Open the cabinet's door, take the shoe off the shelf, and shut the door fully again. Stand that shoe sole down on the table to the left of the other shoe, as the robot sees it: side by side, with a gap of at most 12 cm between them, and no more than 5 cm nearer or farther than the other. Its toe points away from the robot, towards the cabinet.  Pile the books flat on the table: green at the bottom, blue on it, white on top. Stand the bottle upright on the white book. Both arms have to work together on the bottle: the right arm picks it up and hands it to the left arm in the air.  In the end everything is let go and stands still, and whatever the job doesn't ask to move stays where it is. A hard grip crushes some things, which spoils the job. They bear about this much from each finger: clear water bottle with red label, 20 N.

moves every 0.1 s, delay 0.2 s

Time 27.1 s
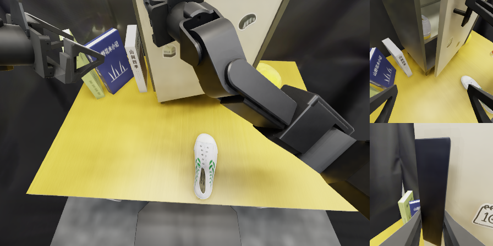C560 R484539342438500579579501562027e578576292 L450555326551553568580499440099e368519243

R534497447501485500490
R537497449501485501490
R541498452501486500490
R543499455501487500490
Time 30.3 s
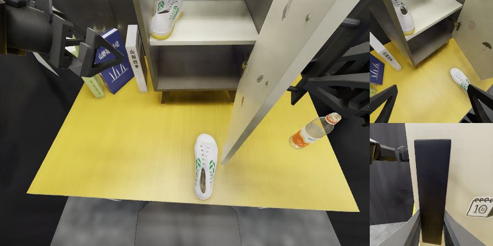C560 R540539293401499516516500599028e646531238 L464551322551567554577492436099e373523258

L544484552489486492500
L532496559488480499500
L530500558489479506500
L527507543492483517500
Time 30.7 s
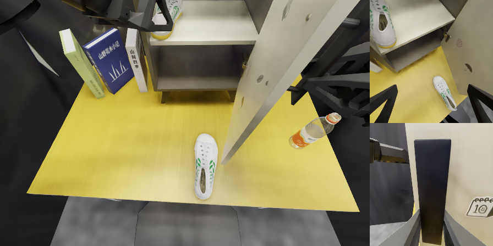C560 R540539293401499516516500599028e646531238 L485545335551572547582475449099e392524286

L518512530494485524500
L512514521495487527500
L511514519495488528500
L509515528496489527500
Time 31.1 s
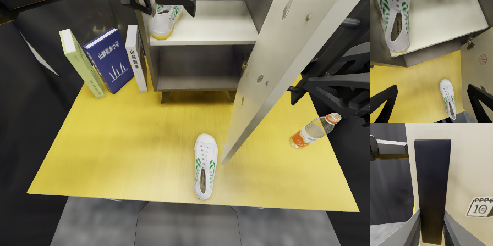C560 R540539293401499516516500599028e646531238 L493549349520586546596493473099e416510304

L506513540497489526500
L497510551499490517500e556475504
L493504558502493509500e540486502
L485497561503494504500
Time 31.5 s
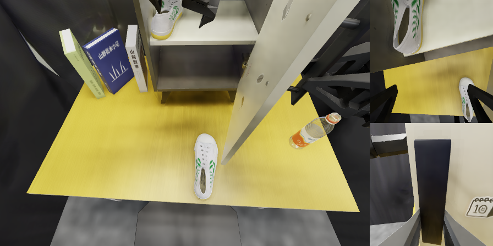C560 R540539293401499516516500599028e646531238 L498556358483591539595525483099e441496311

L484499561502494501500
L487503556501495500500
L491510552500496500500
L491511542500496500500
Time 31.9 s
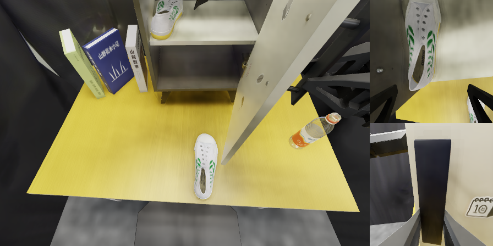C560 R540539293401499516516500599028e646531238 L494554381477589540594530486099e452494311

L489507535500495500500
L491503520500496500500e519505500
L494503508501496500500
L498503500
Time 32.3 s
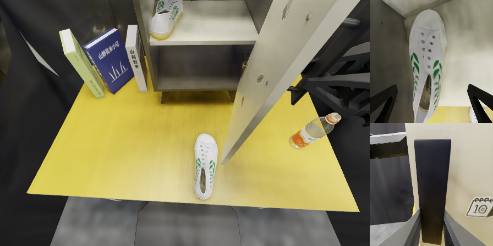C560 R540539293401499516516500599028e646531238 L492557396477589540595530487099e462499313

L501502499
L501502499
L501502499
hold
